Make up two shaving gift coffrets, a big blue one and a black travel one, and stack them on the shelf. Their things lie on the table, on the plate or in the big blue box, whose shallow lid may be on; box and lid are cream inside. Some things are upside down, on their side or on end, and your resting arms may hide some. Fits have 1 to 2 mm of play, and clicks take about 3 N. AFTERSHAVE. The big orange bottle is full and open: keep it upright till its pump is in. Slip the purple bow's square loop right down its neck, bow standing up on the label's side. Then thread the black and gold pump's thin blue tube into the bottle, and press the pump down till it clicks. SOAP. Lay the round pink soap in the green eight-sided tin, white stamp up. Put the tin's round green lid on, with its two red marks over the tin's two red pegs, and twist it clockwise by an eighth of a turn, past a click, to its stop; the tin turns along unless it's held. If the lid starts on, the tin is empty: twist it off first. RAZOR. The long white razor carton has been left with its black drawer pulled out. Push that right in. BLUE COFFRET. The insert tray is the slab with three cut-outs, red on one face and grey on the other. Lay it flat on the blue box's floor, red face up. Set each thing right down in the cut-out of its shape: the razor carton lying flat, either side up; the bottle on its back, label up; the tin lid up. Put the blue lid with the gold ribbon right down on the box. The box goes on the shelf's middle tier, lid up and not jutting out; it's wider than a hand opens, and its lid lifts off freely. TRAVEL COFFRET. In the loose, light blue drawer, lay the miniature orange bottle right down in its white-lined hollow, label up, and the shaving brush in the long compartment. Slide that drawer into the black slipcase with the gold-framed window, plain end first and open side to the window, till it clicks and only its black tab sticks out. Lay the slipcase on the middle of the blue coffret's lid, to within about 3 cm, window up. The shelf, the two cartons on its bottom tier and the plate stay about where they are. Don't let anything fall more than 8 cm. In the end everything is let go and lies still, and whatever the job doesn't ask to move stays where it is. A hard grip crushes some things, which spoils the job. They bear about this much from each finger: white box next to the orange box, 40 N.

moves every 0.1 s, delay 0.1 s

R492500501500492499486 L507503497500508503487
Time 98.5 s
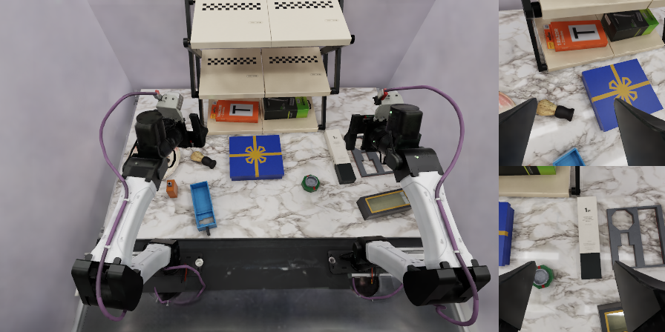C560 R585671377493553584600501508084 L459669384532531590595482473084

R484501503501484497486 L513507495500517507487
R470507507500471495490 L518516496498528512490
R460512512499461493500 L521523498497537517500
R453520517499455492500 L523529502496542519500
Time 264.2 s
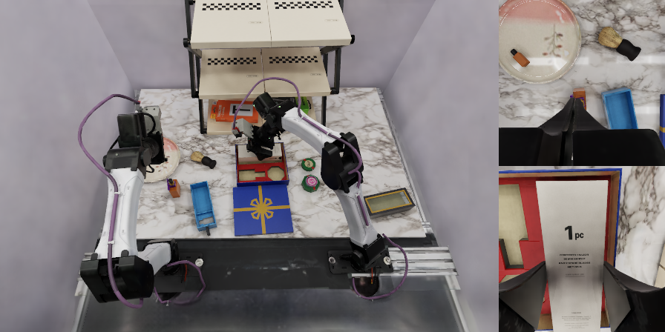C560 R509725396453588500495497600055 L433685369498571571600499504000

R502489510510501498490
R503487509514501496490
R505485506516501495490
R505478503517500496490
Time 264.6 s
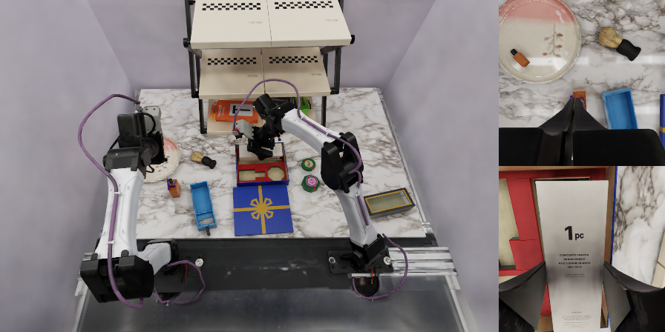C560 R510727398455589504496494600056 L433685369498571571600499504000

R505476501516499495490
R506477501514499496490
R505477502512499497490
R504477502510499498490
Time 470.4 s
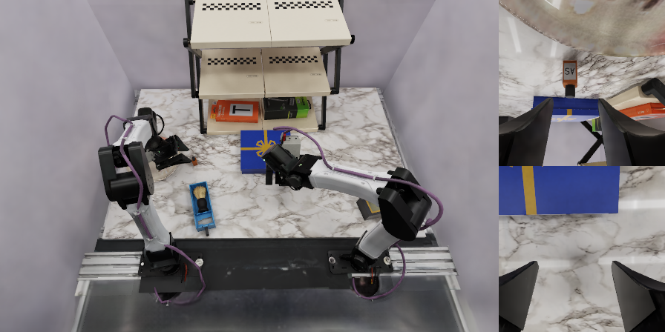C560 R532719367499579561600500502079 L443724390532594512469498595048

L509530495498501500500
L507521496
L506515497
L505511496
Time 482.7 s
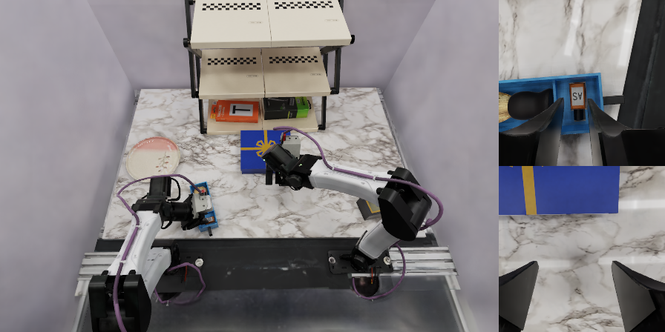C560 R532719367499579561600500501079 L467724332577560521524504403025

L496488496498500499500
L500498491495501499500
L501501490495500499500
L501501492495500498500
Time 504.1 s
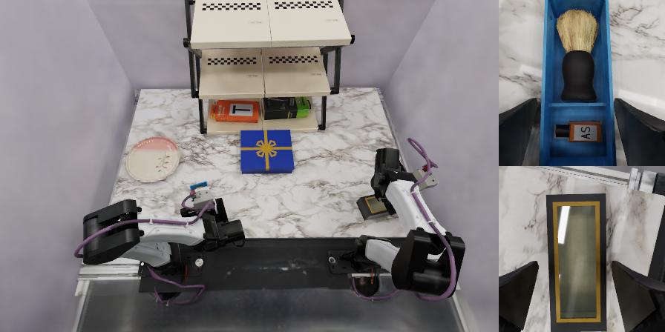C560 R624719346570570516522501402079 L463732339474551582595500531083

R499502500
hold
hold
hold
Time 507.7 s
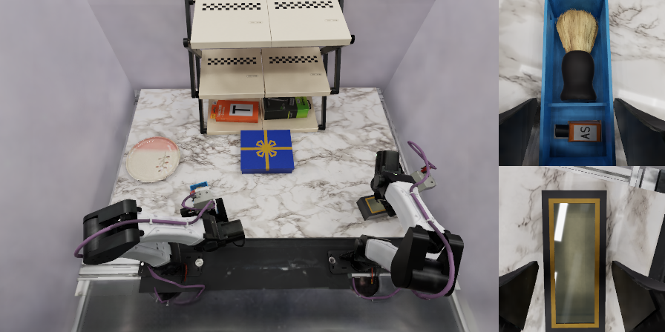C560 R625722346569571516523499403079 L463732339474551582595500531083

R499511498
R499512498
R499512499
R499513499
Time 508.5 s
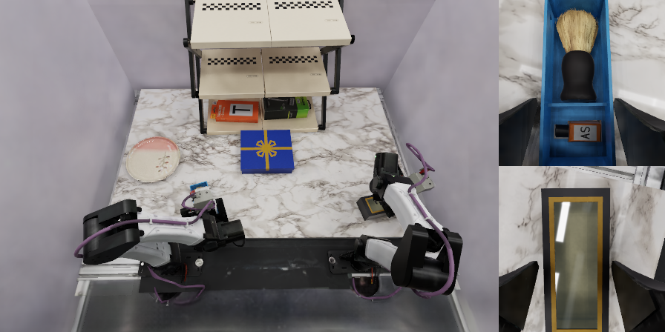C560 R625724346569570517523501403079 L463732339474551582595500531083

R498516498
R498516498
R498515499499500500500
R498513499
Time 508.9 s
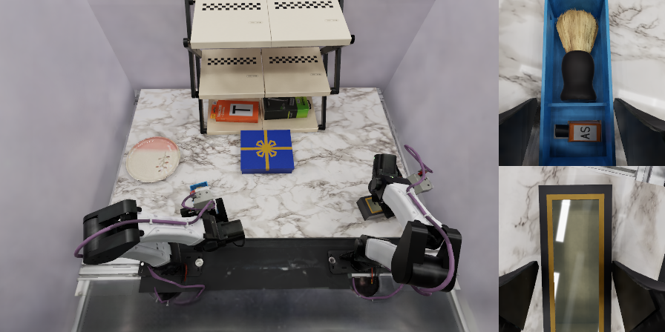C560 R625726346569571516523501403079 L463732339474551582595500531083

R498511499
R498509498
R498509497
R498509496
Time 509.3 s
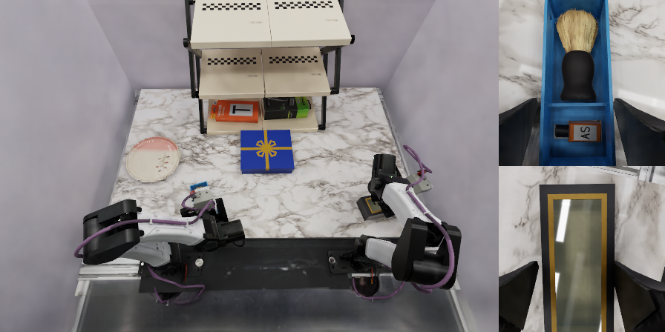C560 R625727347569571516523501403079 L463732339474551582595500531083

R498509496
R498508497
R499504499
hold
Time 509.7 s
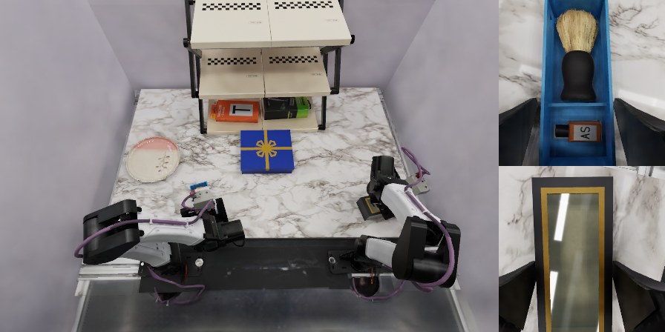C560 R624729346569571515522500403079 L463732339474551582595500531083

hold
hold
hold
hold
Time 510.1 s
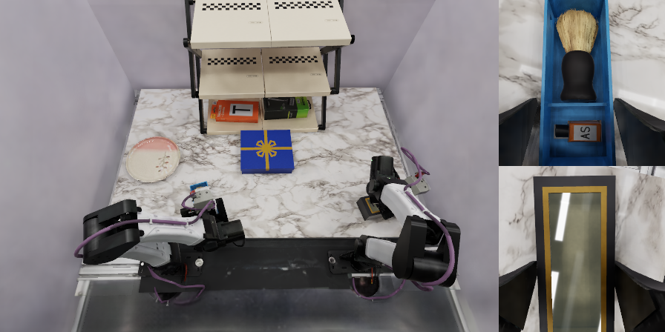C560 R624730346569571516522500403079 L463732339474551582595500531083

R501500499500500499477 L500500500500500500466
R501500499500500499477 L500500500500500500466
R501499499500500499483 L500500500500500500476
R501499499500500499485 L500500500500500500486
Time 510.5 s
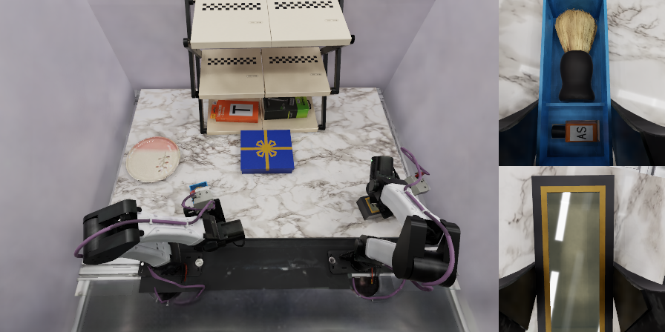C560 R624730346569571516522500403071 L463732339474551582595500531064

R501499499500500500485 L500500500500500500486
R501499499500500500485 L500500500500500500486
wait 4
R499500498498500500490 L498500499500500501490
R499501496 L495499499499500503490
R497495488495502501490 L489490497498500507490
R496489480493505501490 L482481495497500511490
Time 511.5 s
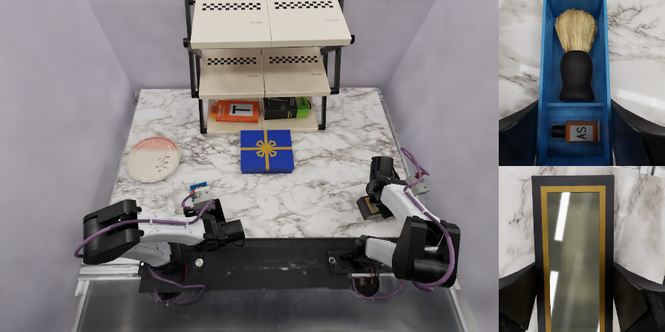C560 R624730346569571516522500403071 L463731339473551582595501531064

R485473482493506501490 L485459496497501510490
R475457489495506501490 L488441497497501509490
R460449510494491503490 L503427503498507505490
R452450520491479506490 L514423506498514505490
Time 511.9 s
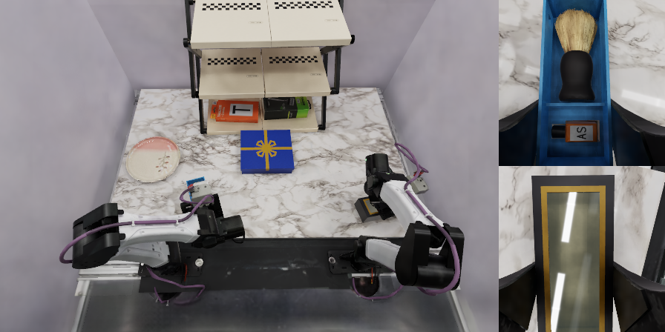C560 R618723344568573512523495403071 L463719339473551582595502530064

R456465513483468510490 L517435506498524506490
R461478506477463513490 L518448505499532507490
R466487499474459514490 L518463502499540506490
R466489499474456514490 L523469501500544504490
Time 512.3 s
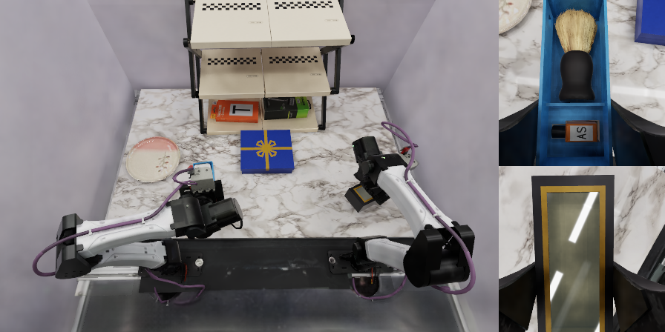C560 R607711350558578524549490414071 L468698341491551586599500511064

R464489502476452515490 L529472501502549501490
R462488505478449516490 L534476500503552500490
R459488506480446516490 L534481500505552499490
R457488507482445516490 L536483499506551499490
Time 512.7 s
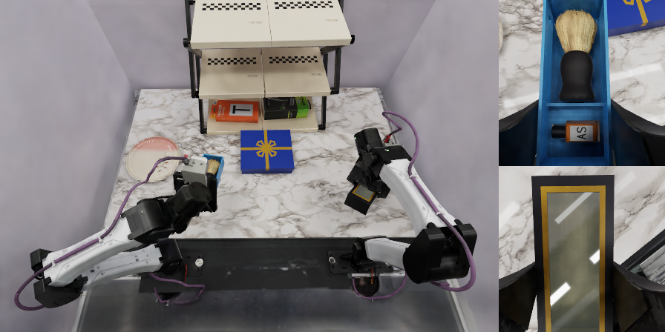C560 R599708351539589526580481444071 L469688342522550583597496476064

R455489507484444517490 L538485498508551497490
R455489508486443517490 L539483498510551495490
R454489508489443518490 L538484498512552494490
R453489508491443518490 L537485497514553493490
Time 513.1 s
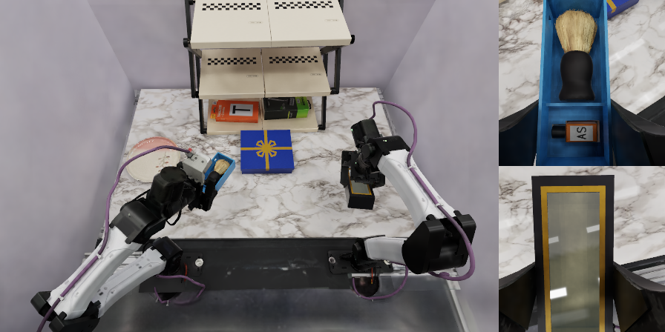C560 R589706353515596525599487492071 L471687343548551572584497446064

R452489508494442519490 L536491497515556494490
R451488508496442520490 L534498498516559495490
R451489508498442522490 L529505507515554495490
R450488508500443523490 L525509516515549493490
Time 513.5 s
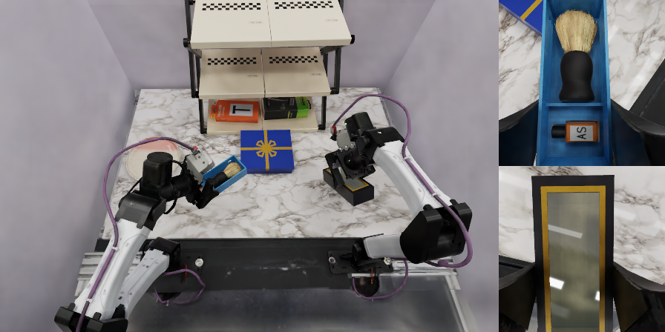C560 R579704355491598519591500542071 L475688345571549550558499419064

R450489507502444524490 L524514517513537492490
R451489506503446525490 L523516516513527491490
R450488506505446527490 L521516508512519491490
R449487506507446529490 L517519500510514490490
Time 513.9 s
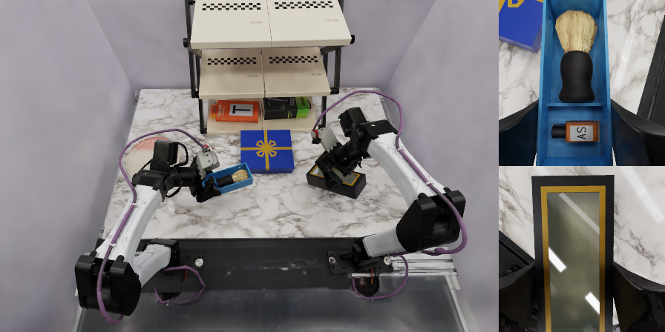C560 R569704358469594509559512580071 L478699350582550528534496406064

R447487505509446531490 L515518495506511491490
R446486504511447533490 L514514493504510492490
R448486503512449536490 L513503495505509492490
R449485504513451538490 L513496497505509492490
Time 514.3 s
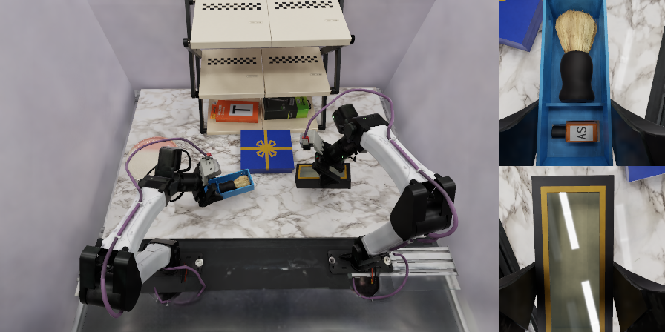C560 R559704360449586495512513598071 L479707350583549526531497405064

R446488511511462535490 L512495497505508492490
R443491518510472532490 L512495496504508492490
R437495516505482525490 L512495495504508492490
R431497512503488519490 L511495494503508492490
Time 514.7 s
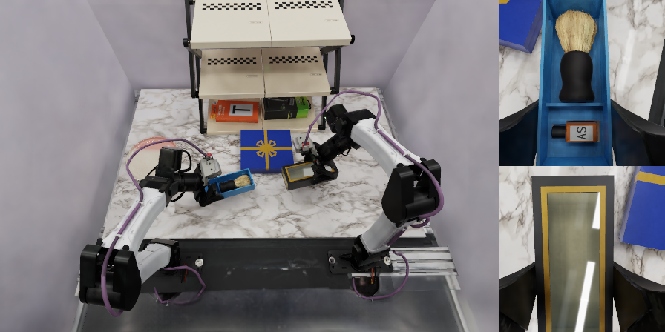C560 R548706363436574481475503597071 L479708350584548526530498405064

R439494505500492515490 L510494494503508493490
R451491500498495513490 L508494496502506494490
R466487500497499512490 L506494497502505496490
R475486500496500511490 L504497497501503497490
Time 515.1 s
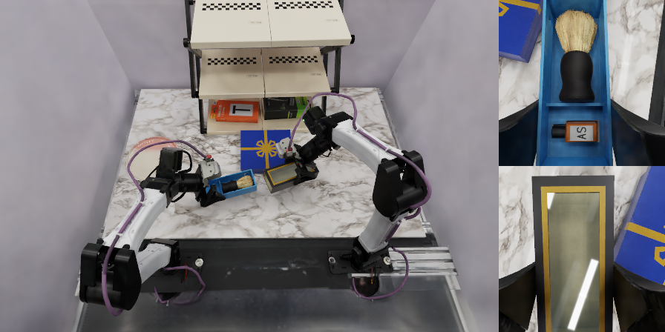C560 R534709364434572476464498593071 L481707350587544523526500403064

R479486499496501510490 L502499497
R481486498495500510490
R482486497495500510490
R484486497495500510490
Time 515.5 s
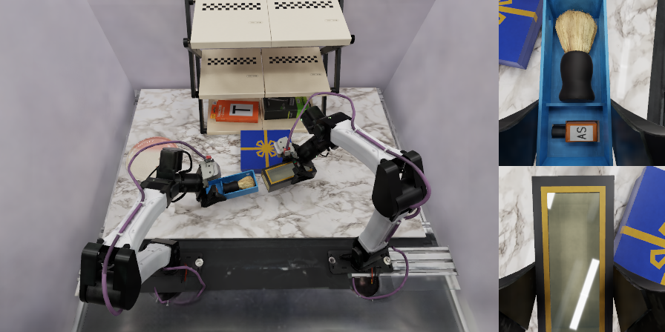C560 R533709364434571477465497594071 L482706349589541521523500403064

R484486497495500510490
R484486496495499510490
R485487497495499509490
R487489497496499508490
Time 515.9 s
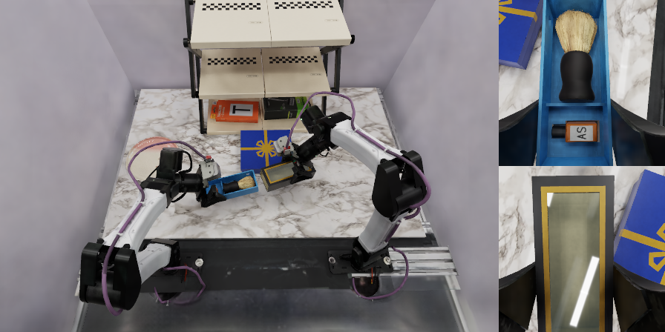C560 R531708364432569477465497594071 L482706349589541521523500403064

R491493497496499506490
R495497495497500503490
R498498497
R500499498
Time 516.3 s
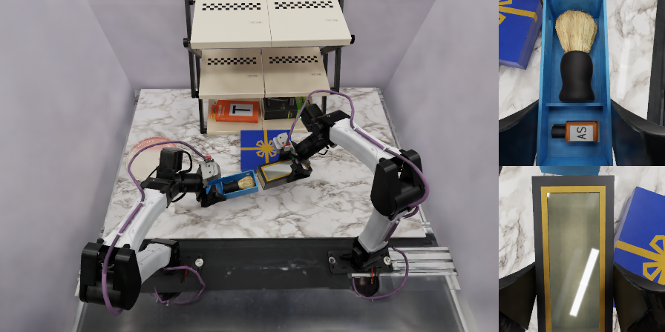C560 R529706364428565475465497594071 L482706349589541521523500403064

hold
hold
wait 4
R498500499
R496500498499501499490
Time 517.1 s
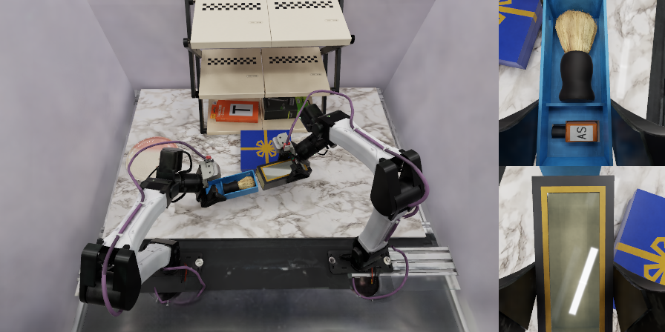C560 R528706364428564474465498594071 L482706349589541521523500403064

R494500497
R493500498
R492499499
R492499500
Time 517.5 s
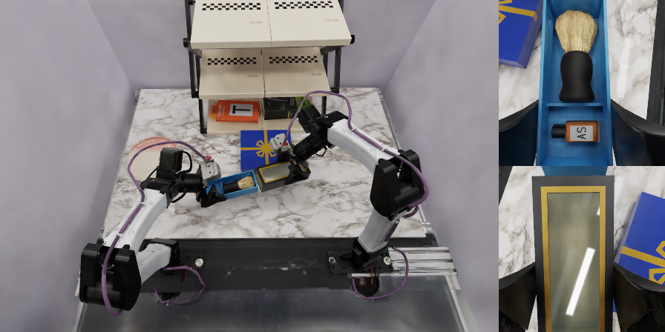C560 R527706362428564473465501594071 L482706349588542521523500403064

R491499499503500500490
R494499501503500500490
R496500501503500500490
R500499501
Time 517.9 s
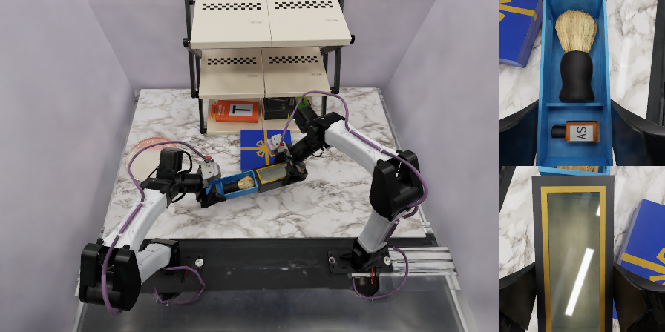C560 R524705361428564472465501594071 L482706349588542521523500403064

R501499500
R502497498
R502495497
R503494496 L500500501
R503492495503500499490 L500500501500499500490
R502492496503501499490 L500500501499499501490
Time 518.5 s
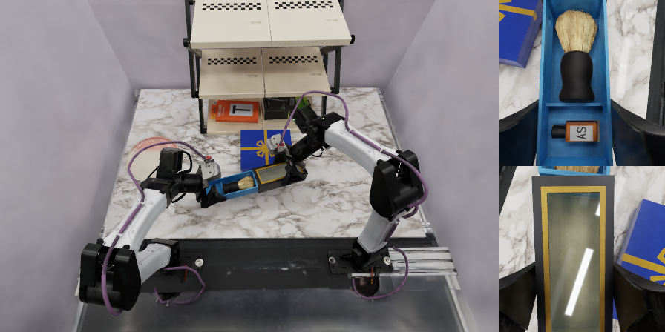C560 R524705361428564472465502594071 L482706349588542521523500403064

R500493495503501498490
R498493495503502497490 L499500501499498502490
R496493495504502497490 L499500500498497503490
R495493496504502497490 L499499501498496504490
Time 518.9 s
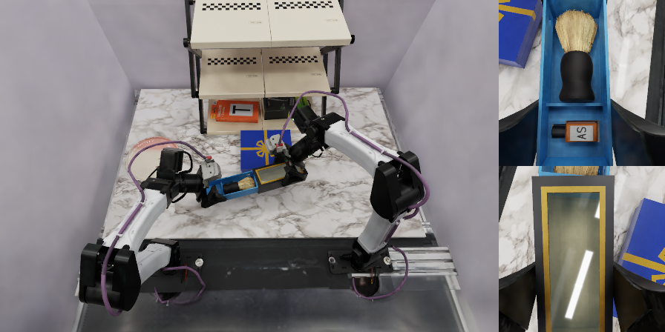C560 R524705360430566473467503594071 L482706348588542521523499403064

R494492496504502498490 L499497501499496505490
R494491496504503498490 L499496501499496505490
R493490497504503499490 L499494502500496505490
R492489498504503499490 L499493503500496504490
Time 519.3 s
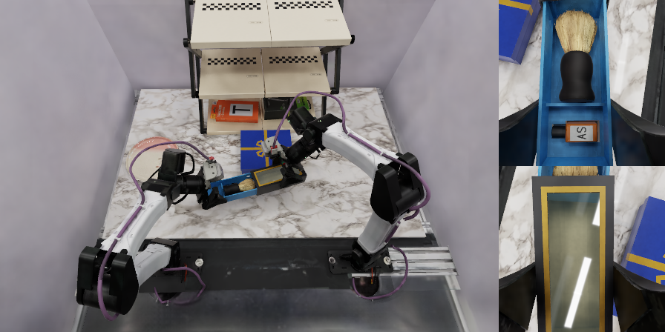C560 R523705359433569474468504595071 L483707347586546522525498403064

R490489498505502500490 L499492504501496504490
R489489498505502500490 L500492504501497504490
R488488499505502500490 L500491505501497504490
R489487499505502501490 L501489506502497503490
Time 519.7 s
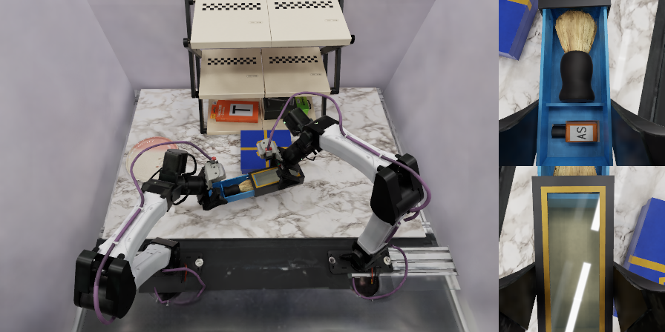C560 R521706357435572475470505595071 L483707346584549522527497404064

R489486500506501501490 L501488506503498502490
R491486501506501502490 L501488506504498502490
R492485501506500503490 L501487507505499501490
R493485502505500504490 L502487508505500500490
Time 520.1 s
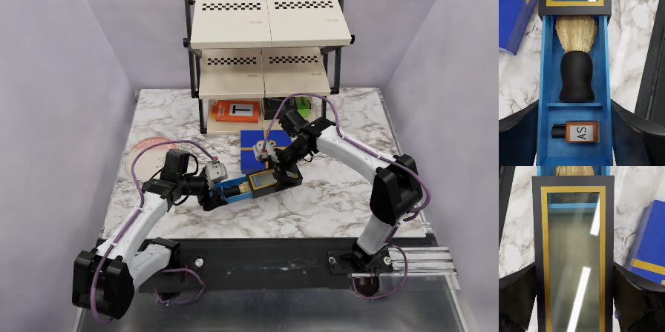C560 R520706356437574476471506596071 L483707345582552523530495405064

R493484503505500504490 L502487509506500500490
R493485502505500504490 L502487509506500500490
R493485502505500504490 L502487509506500499490
R494486501504500504490 L502489508505501499490
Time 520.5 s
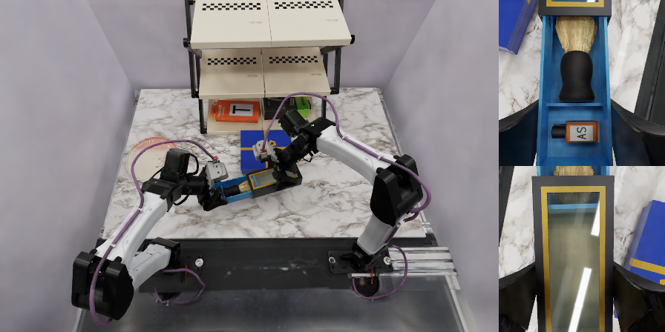C560 R519705357436574477471505596071 L483706346582552524530496405064

R495490501503500503490 L501492506504501499490
R498495500 L500497504
hold
L500502501
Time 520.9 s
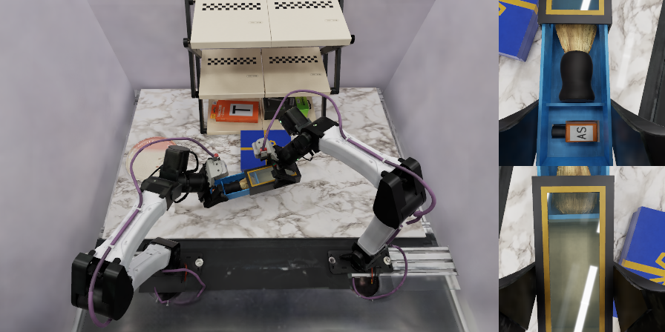C560 R518702357434573480472501596071 L484703347582551525529499404064

hold
L500502500
L500502500
L500502499
L500502499
L500502499
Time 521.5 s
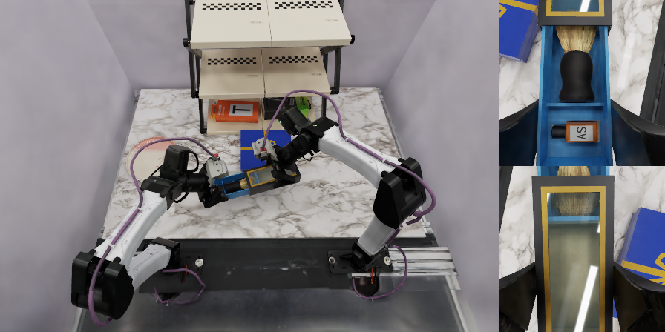C560 R518702357434573481472500596071 L484703348583550525529500404064

L500502499
L500502499
L500502499
L499502498
L499502499
L500502499
L500502499
L499502499
L499502499
R498501499 L502501501500499500490
R496500499 L504500503
R494500499500501500490 L505500505500498500490
R493500499 L505499508501497500490
R491500499 L506499508500496501490
R490500499 L507499508501496501490
R490501499 L507499508500496501490
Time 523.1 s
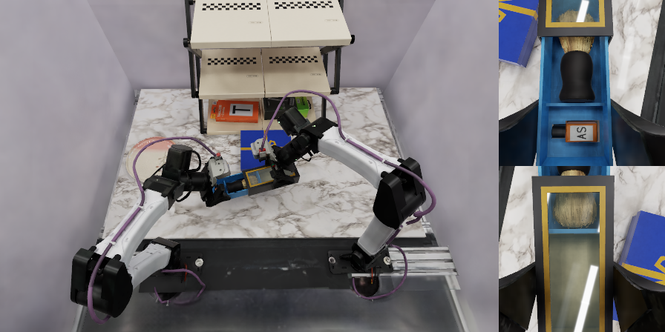C560 R516702357434572480471500596071 L486703348583550524528500404064

R489501500 L506500509501496501490
R488501500 L506499510501496501490
R488501501 L505499509501495501490
R487501500 L506500508500496501490
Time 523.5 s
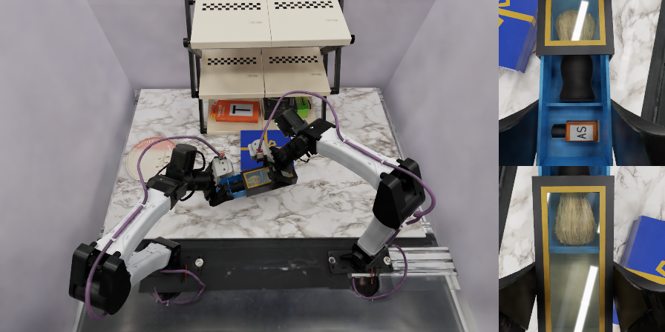C560 R515702356434572480472500596071 L489703348584549523527500404064

R487501500 L506500507500496502490
R487502500501500500490 L506500507500497502490
R488501502 L503500507500497502490
R490501503 L500499507501496502490
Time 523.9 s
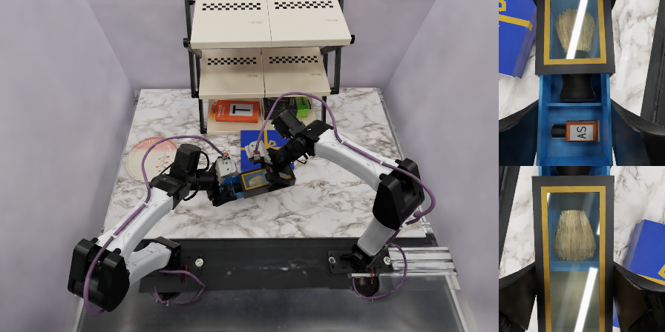C560 R513702354435573480472501596071 L491703348584549522526499403064

R490501504 L499499507501496502490
R490501504 L499499507500496502490
R490501504 L499499507500496502490
R490501504 L498499506500496502490
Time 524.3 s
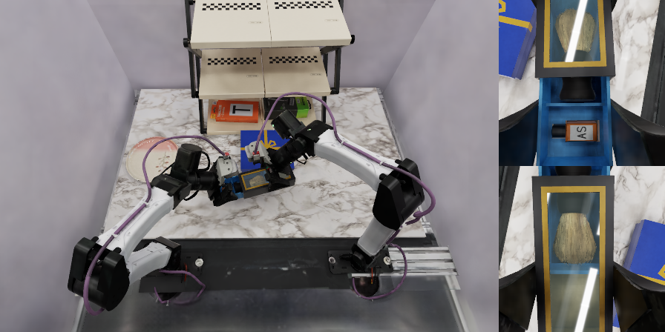C560 R513702354435573480472501596071 L491703349584549522526499403064

R491501503 L498499506500496502490
R493501503 L498500504500497501490
R495501502 L498500503
R498500501 L499499502
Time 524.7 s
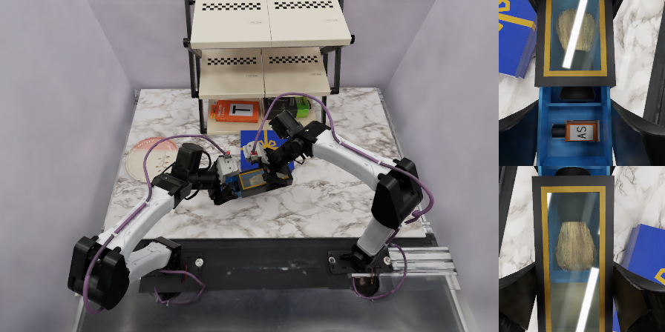C560 R511702355434573481472500596071 L491703350583550524528500404064

hold
hold
hold
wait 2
L500500500500500500517
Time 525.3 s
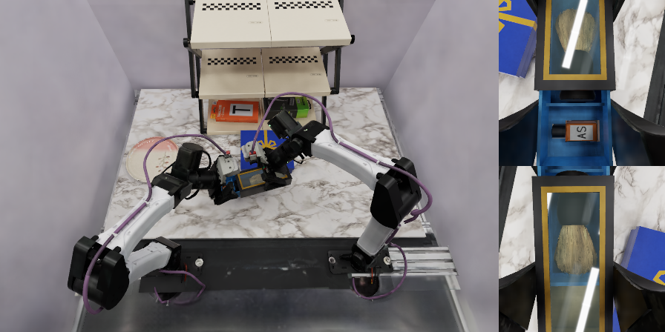C560 R510702355434573481472499596071 L491703350583551524528500404064

L500500500500500500517
L500500499500500500515
R503501503 L502497497501503498500
R503501503 L502497496501503498500
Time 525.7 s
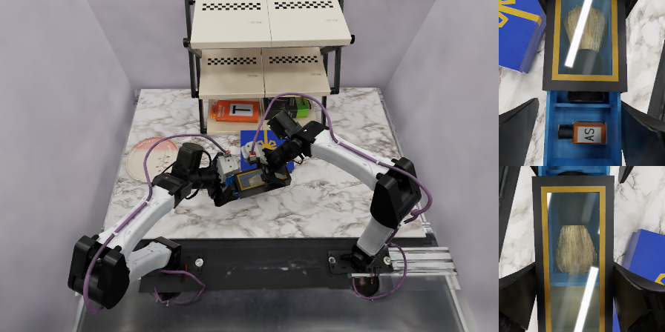C560 R510702354434572480471500596071 L490704351581552527532500405080

R503501503 L502497497501503498500
R503501503 L502497496501503498500
R503501503 L499499492500505499500
R502501503 L495501488499507499500
R502501502 L486503483499507499500
R501501502 L479504478498507499500
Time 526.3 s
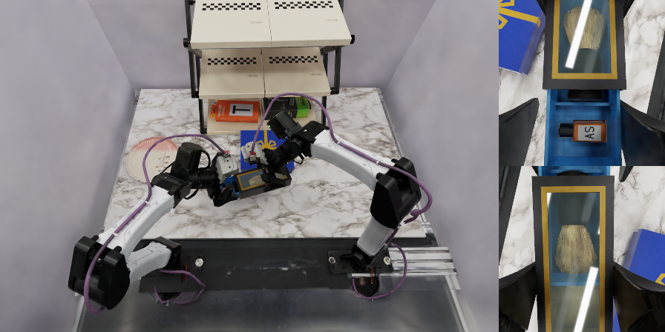C560 R510702354434572480471500596071 L490704350582551526530500404080

R501501502 L472504477499506499500
R501501502 L469507477499505499500
R501501501 L472511480497503500500
R502502500 L476513484497502500500
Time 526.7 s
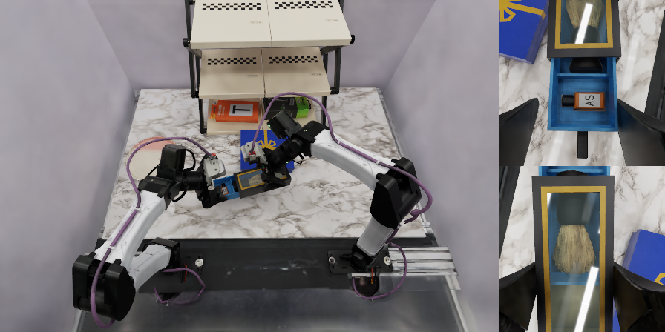C560 R510702355433572480471499596071 L481701349583549527529503404080

R503502500 L484514486496502500500
R503502500 L488514487496502500500
R503502499 L493513489496501500500
R502502499 L496512490496501501500
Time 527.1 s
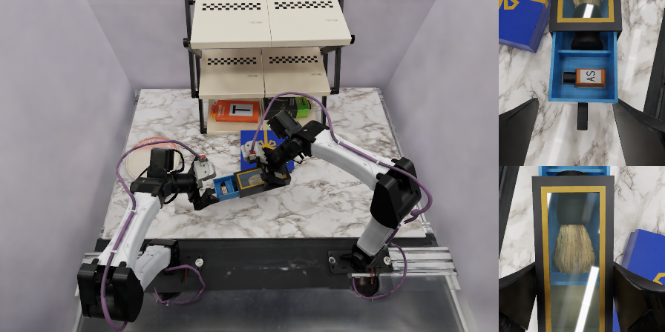C560 R510702355433572481472499596071 L476702348583548528530503405080

R502502499 L498512490496501500500
R502502499 L498511490496501501500
R502502499 L498511490496501501500
R501502500 L499511491496501501500
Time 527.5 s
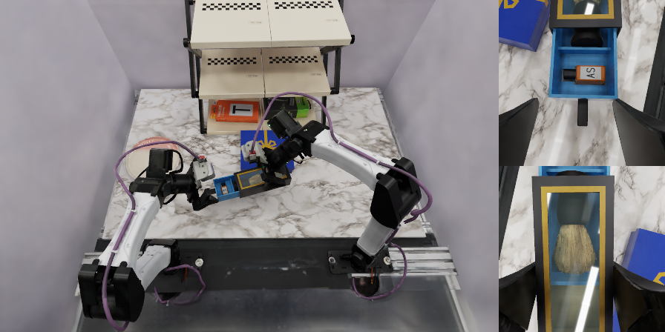C560 R510702355434572480471500596071 L475702347583548528530504405080

L499510492496501500500
L499508493496500500500
R498500503 L500505495497500500500
R498500503 L501502496
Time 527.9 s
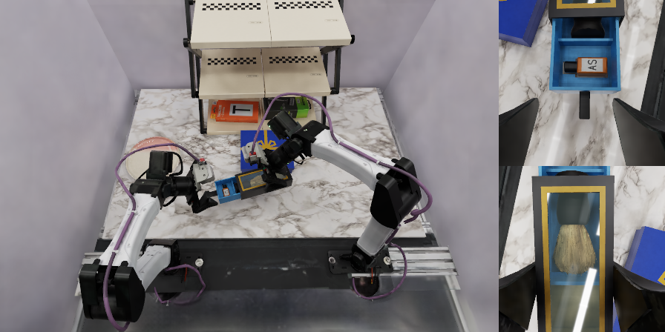C560 R511702354435573479471501596071 L475704346583549526529502404080

R497500503 L501500498
R497500503 L501499499
R498500503
R498500502
